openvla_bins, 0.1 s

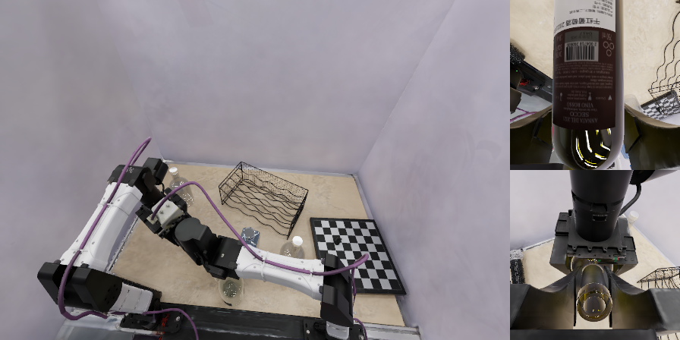R -252 152 616, -74 -38 55, 63 -68 39, 32. L -273 181 692, 4 60 80, 63 -63 45, 74. Camera 873, 3 -70 -72

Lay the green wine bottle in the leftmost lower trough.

127 130 122 129 128 137 0 124 127 125 134 125 139 96
